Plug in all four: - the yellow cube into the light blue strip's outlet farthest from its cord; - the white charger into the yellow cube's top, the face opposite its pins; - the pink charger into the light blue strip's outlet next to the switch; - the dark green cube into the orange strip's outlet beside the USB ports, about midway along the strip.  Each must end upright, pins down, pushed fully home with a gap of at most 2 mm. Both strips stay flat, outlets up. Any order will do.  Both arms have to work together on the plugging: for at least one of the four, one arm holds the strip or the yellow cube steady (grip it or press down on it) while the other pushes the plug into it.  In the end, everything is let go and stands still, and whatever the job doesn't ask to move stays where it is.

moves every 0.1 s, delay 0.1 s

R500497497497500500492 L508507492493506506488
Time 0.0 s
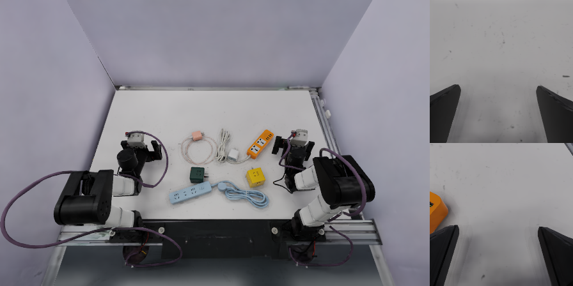C559 R583704372526524593597493475091 L424700370507525597600492495092

R500494495494500499492 L515514484486513512488
R500482497496500500494 L527510478482521520492
R500468501500500500500 L537501476481528524500
R500468506503500500500 L541498475479531526500
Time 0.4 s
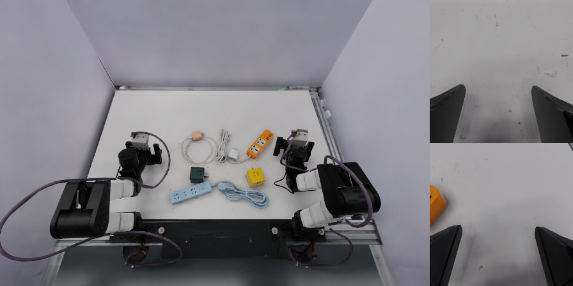C559 R583702370526529592597492475084 L428702366513536592599501486080

R499472509504500500500 L540502470476532527500
R499482507503500500500 L537509465472531527500
R499486507 L536511461471531528500
R500484508504500500500 L535508460472531528500
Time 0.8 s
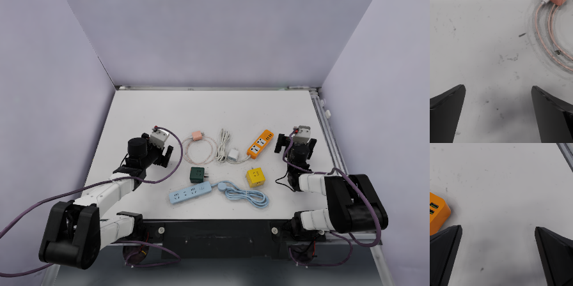C559 R583698370526528592597492475084 L441698361528556578587519455080

R500482509505500501500 L532505461473530528500
R499481509506500501500 L529505461474529529500
R499481509506500501500 L527504462474529529500
R500481509506500500500 L526501462475529529500
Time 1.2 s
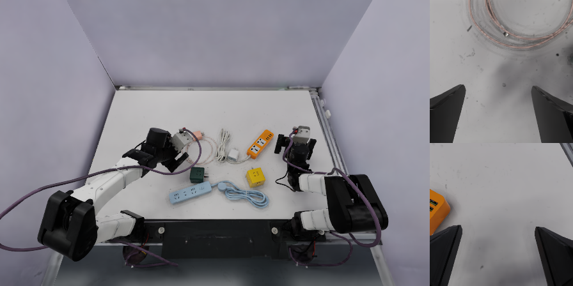C559 R583699370526529592597491476084 L455697353533578553562524425080

R500481509506500500500 L525498463475529529500
R500483508506500500500 L524496463476529529500
R500488505504500500500 L523494463476530529500
R500494502 L522493464476529529500
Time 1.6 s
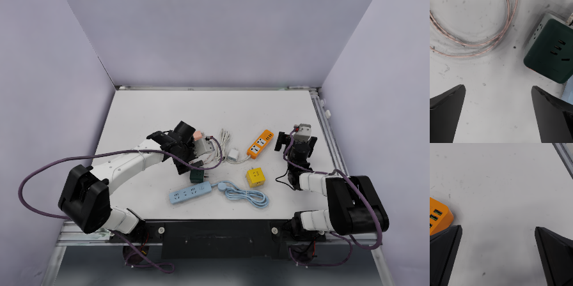C559 R583695372526526593597493475084 L468696346523594526531518407080

R500496502 L522492465476529529500
R500497501 L519497472481524523500
L516502478485519518500
L504505484491511512500
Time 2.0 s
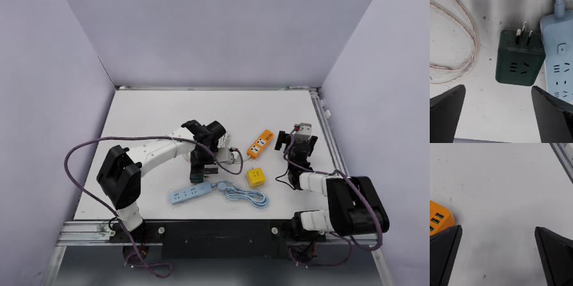C559 R583694372526525593597493475084 L481695340506600505501505400080

L498506489494506508500
L494503492497503505500
L493500494497502503500
L493500493497502503500
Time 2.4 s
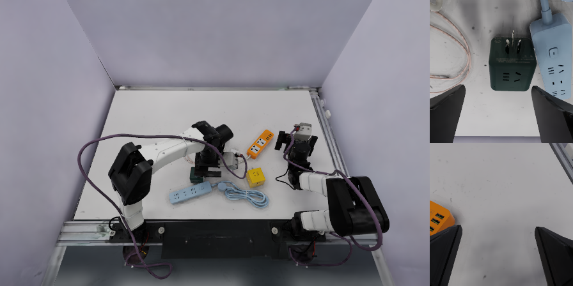C559 R583694372526525593597493475084 L483697339501600501495501400080

L494500493497502503500
L494500493497502503500
L494500493497501503500
L494500493497501503500
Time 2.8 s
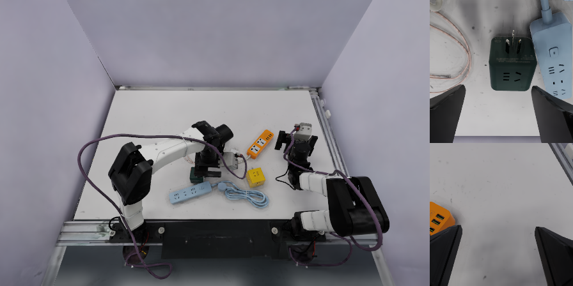C559 R583694372526524594597493475084 L483697339501600501494501400080

L495500494498501503500
L497500496
L498500497
hold
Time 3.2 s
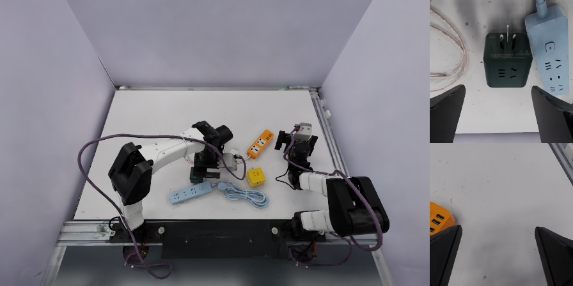C559 R583694372526524594597493475084 L481697338499600499493499400080

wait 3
L502503497
L504505494501500498500
L505512495
L506516499502500497500
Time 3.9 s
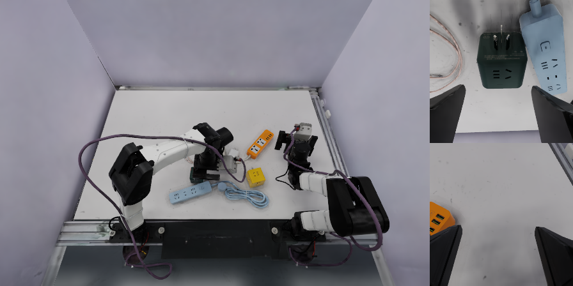C559 R583694372526524594597493475084 L481698336496600498492497400080

L507517503503499496500
L507519504503498496500
L506516503502498497500
L505512503502498497500
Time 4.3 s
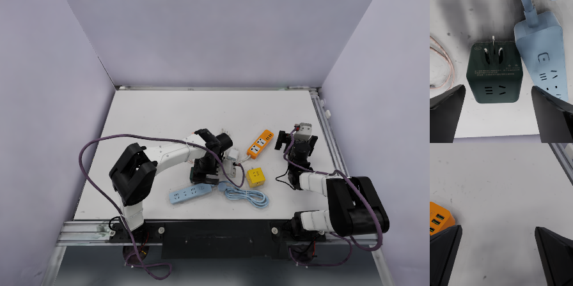C559 R583694372526524594597493475084 L480703334496600498491497400080

L505507504501498498493
L504505503501498498493
L504503503501498498488
L504502503501498498493
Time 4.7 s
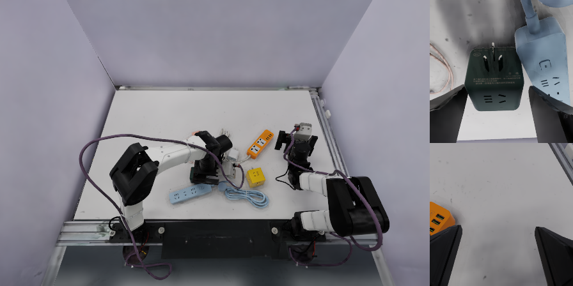C559 R583694372526524594597493475084 L480706334497600498491498400073

L504502502501498498495
L503502502
L503502502
L502501501
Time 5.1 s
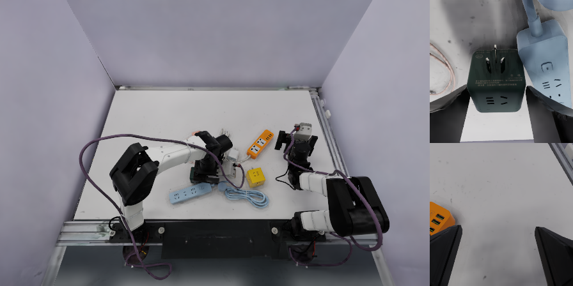C559 R583694372526524594597493475084 L481706335498600499491499400067

L501501500500498500460
L500500500500499500460
L500500500499499500460
L500500500499499500460
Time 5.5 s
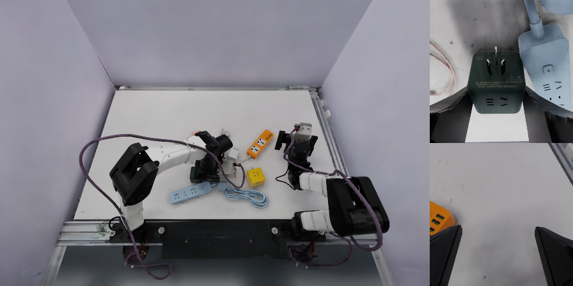C559 R583694372526524594597493475084 L481706335498600499492499400058

L500500500499499500460
hold
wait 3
R488506498495501508500 L499485495498499501490
R475511496491501515500 L496470491496497501490
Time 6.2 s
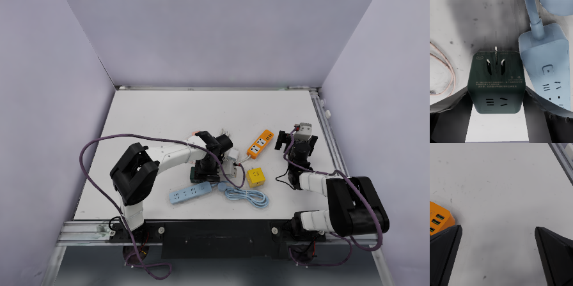C559 R583694372526524594597493475084 L481706335498600499493499400058

R455503496489500522500 L503462493494485495490
R439491497489499528500 L510459496493473488490
R434482490488500529500 L515470498491464484490
R436481481486502529500 L516480501489458482490
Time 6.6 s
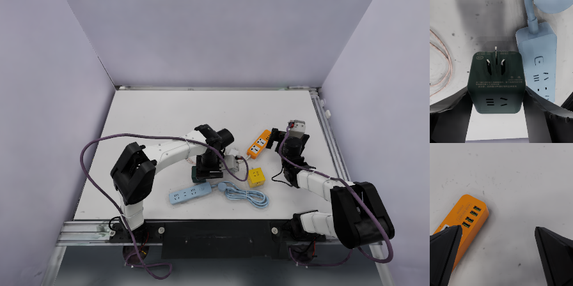C559 R568691372515533593598509481084 L484699334503600493507493400058

R444484468483504526500 L518484502487456482490
R450485460481505524500 L523485505486456482490
R459482451480506521500 L529483508485456481490
R465478445480507520500 L533482511483457481490
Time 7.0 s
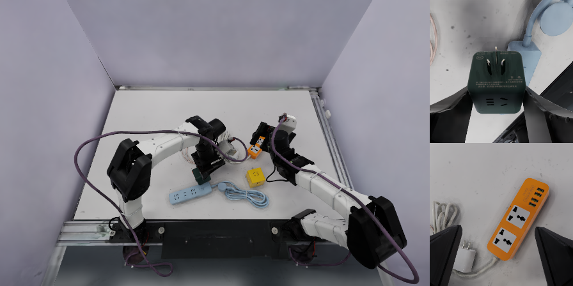C559 R547680366501544590593532484084 L486697334519597484546477414058

R474476439480507517500 L538480515481458482490
R482476435480506515500 L541478517479459482490
R489483450484505511500 L544474520477460482490
R493489467487504509500 L546470521476460482490
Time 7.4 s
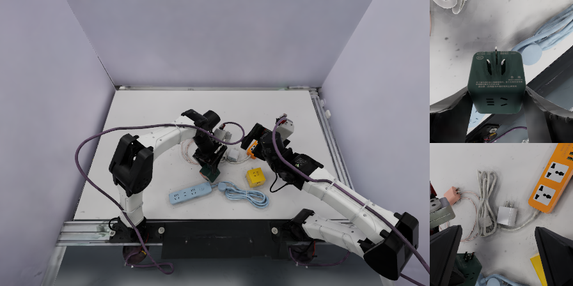C559 R534669352490552585586547481084 L493696337535591479570460441058

R499501488491505504500 L548466524474462482490
R502507501494504501500 L550463527472463482490
R502508503496503499500 L552460529470465482490
R502507502496503499500 L553457531468466482490
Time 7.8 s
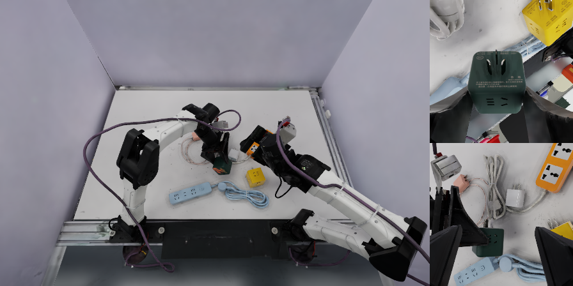C559 R532665345487557581582552477084 L506692344555580475580441489058

R501506501496502499500 L552454534466468483490
R501506501497502499500 L551452536465469483490
R501506501497502499500 L541456532470475485490
R501506501497502499500 L531461527476481487490
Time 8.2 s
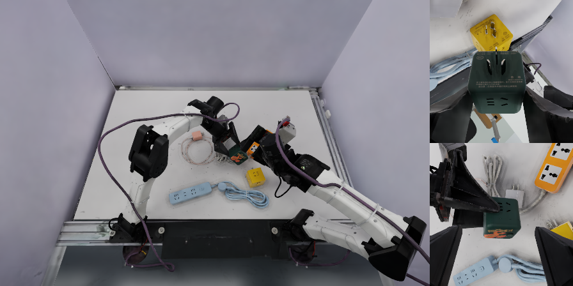C559 R532666345487557581582552477084 L520686354570566473571439535058

R501506501497502499500 L520467519486489489490
R501505501497502499500 L514471515493494490490
R502503501498502500500 L508474510499498491490
R502499500 L505476507501499491490
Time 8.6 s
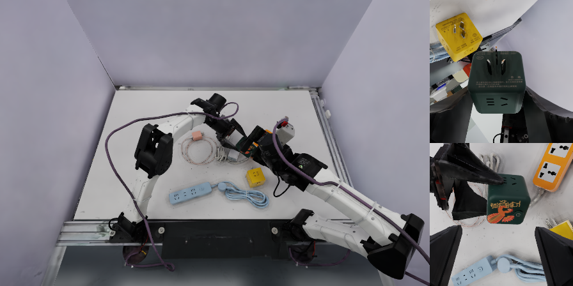C559 R532667345488559580583551475084 L526683358576559473563444554058

R501497501 L503478506503500492490
R500496500 L502479505503501492490
R500497501 L501480504504501492490
L501480504504501492490
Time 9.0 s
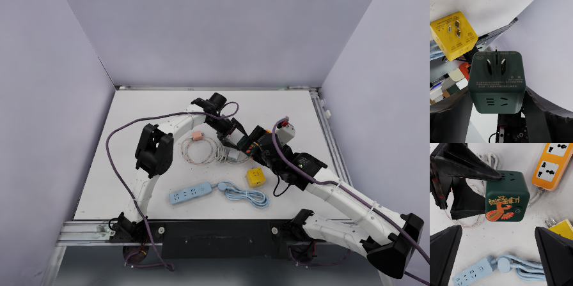C559 R532667345489560579582551474084 L527682359577558472561445557058

L501481504504501493490
L501484502503501495490
L501486500503501497490
L501488499503501498490
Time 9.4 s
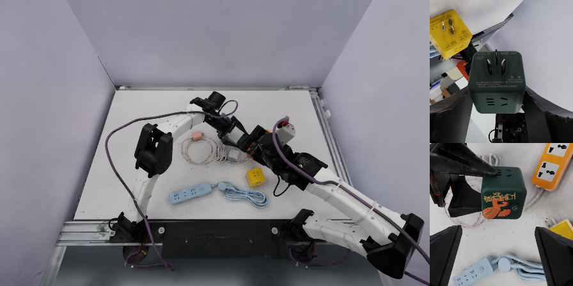C559 R532667345489560579582551473084 L527680360579554473559442556058

L500490499503501499490
L500493499
L500493498
L499495498
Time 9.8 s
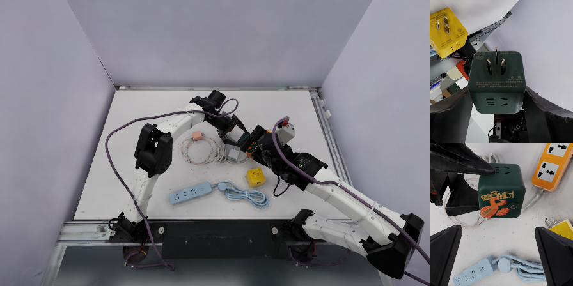C559 R532667345489560579582551473084 L528679361580553473558440555058

L499497498
L499498498
hold
hold
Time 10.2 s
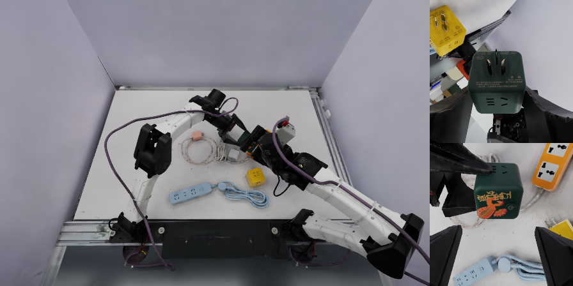C559 R532667345489560579582551473084 L528677360580553473558439554058

hold
hold
hold
hold
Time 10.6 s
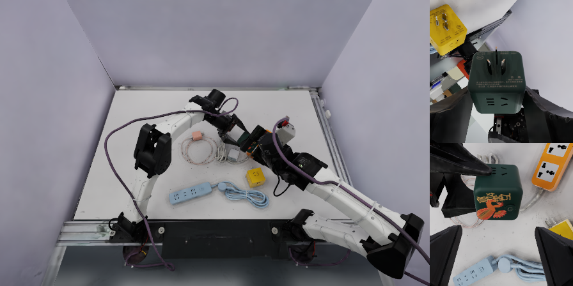C559 R532667345489560580582551473084 L527677360580553473559440554058

R496501506501499501500
R493503512502498502500
R492507518501498503500
R490514520500497502500
R490521519499496501500
R490524518499496500500
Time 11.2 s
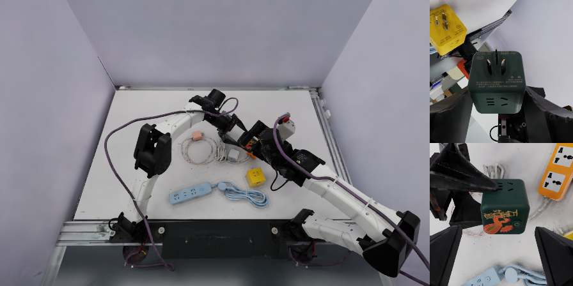C559 R532667351489557581579554473084 L527677360580553473558440554058

R491526517498496500500
R492526517498496500500
R494524512497496499500
R495522507497497499500
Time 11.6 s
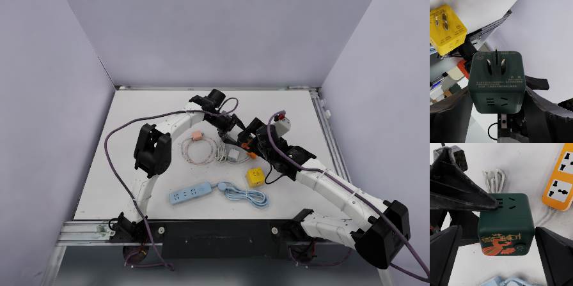C559 R531672357489557581579555472084 L527677360580554473559440554058

R496517501497497498489
R497515498497497498489
R498514497497497498486
R498514496497497498493
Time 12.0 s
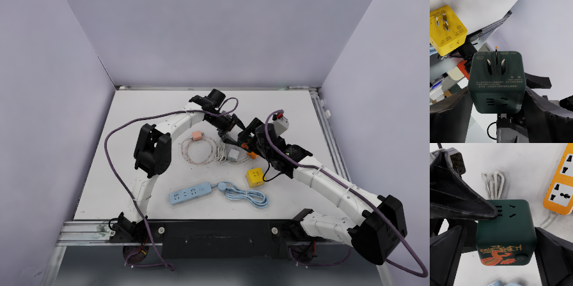C559 R530673359488558581579555472073 L527677360580554473559440554058

R497514496497497498495
R496513496497497499500
R496512497498497499500
R498509497498497499500
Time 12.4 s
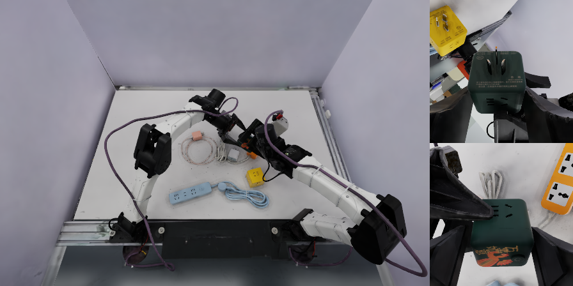C559 R530674359489558580579554472068 L527677360580554474559439554058

R498504498499498499460
R499500499500499500460
R500500499500500499460
R501500500500500499460
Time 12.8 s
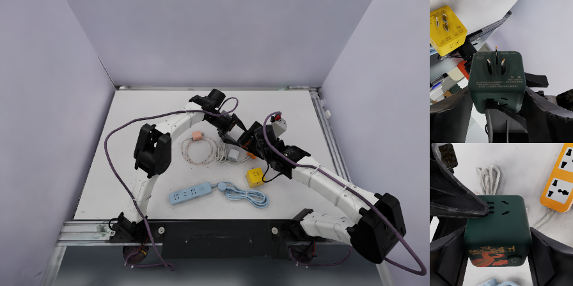C559 R530677358487560579580554473058 L527677360580554474559439554058

R501500500500500499460
hold
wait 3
L500501500499500500516
L500501500499500499516
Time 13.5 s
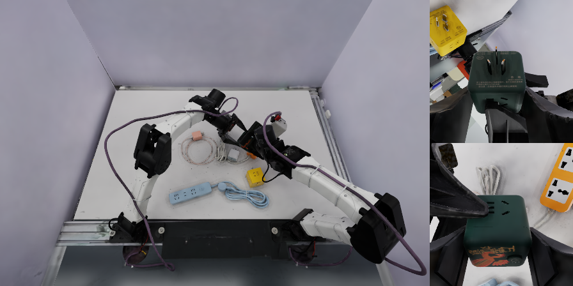C559 R530677358487560579580554473058 L527677360580554474559439554058

L500501500500500500515
hold
R500497501
R500497501
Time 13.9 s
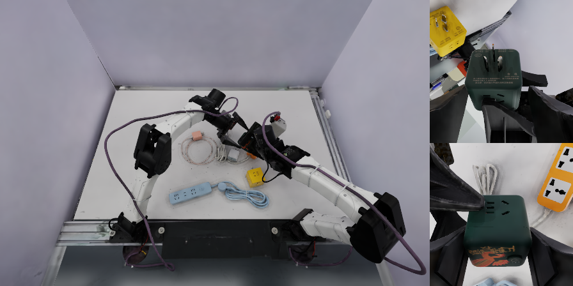C559 R530678358488561578581552473058 L527677361580554474558439554073

R500497501
R512509495495500499490 L485494497498501501500
R524521489490498497490 L469488496496503502500
R526518501478500493490 L449475504499503502500
R524510514468501490490 L433465516503502502500
R516498527461501491490 L451478520521505506500
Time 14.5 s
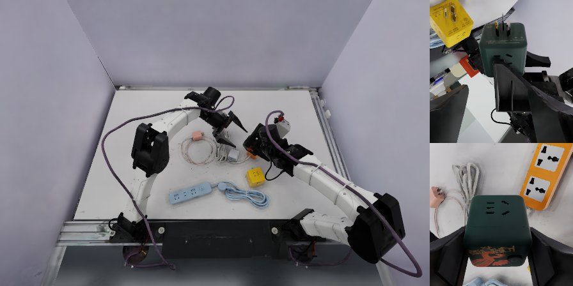C559 R537682358493570571583544465058 L520673362579555473560440554073

R513494531459502494490 L475500516534509511500
R522502516456503496490 L502526503541512516500
R528509502452504497490 L519536495545515519500
R533513491450505499490 L523537497548514519500
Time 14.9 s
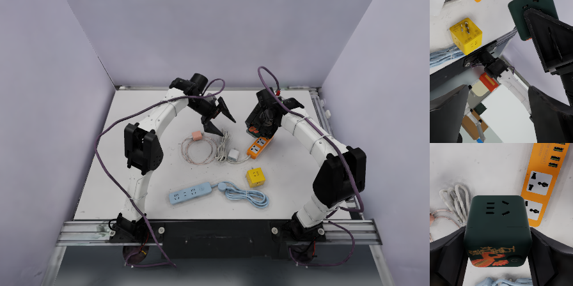C559 R541680376501590544582524448058 L512669368575565486565431532073

R535513486450507501490 L522534504550513518500
R529520484462506503490 L520533511551511518500
R520524485473504503490 L520532514552510518500
R509519479483501503490 L520531514552510518500
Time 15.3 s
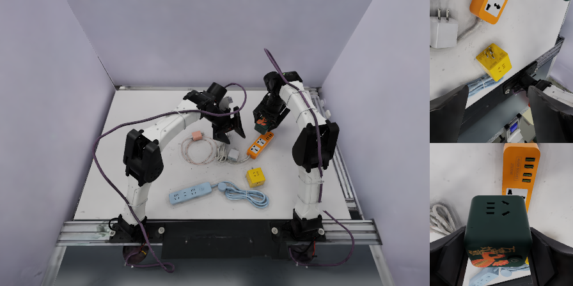C559 R552687383504599510576503435058 L520678362563577504577437492073

R501510483490500503490 L521529514552510517500
R498503486494500503490 L521525515553510516500
R497502485493499502490 L521522517553509516500
R498499486494499502490 L522520514552509515500
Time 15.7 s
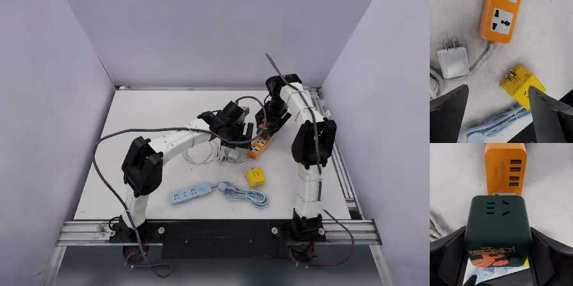C559 R554691381504600502575498434058 L527688357554579529581460456073

R498497488495499502490 L524518511551509514500
R497497488495500502490 L520524511539507510500
R497497488495500502490 L517528514528504507500
R497497488495500502490 L510525519517500504500
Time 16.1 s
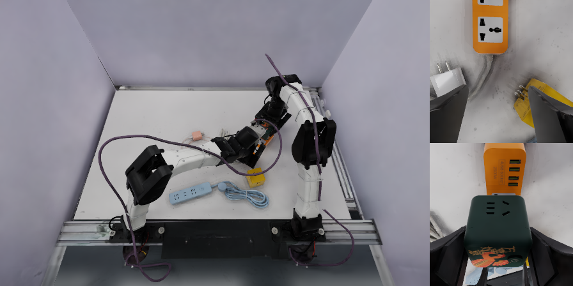C559 R553691381503600501576498435058 L534696353552570548574490434073

R498497489495500502490 L502529519510497505500
R499497491496500502490 L496532514505496506500
R499498493 L494529510503497507500
R500498497 L494525509503497506500
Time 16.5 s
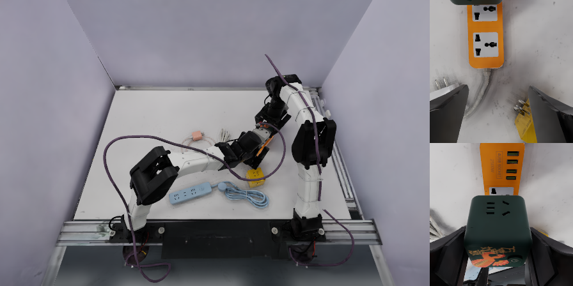C559 R553691379502600498576497435058 L538698355554566553573495432073

L494523509503497505500
L494522509503497505500
L494523508502497506500
L494522507501497506500
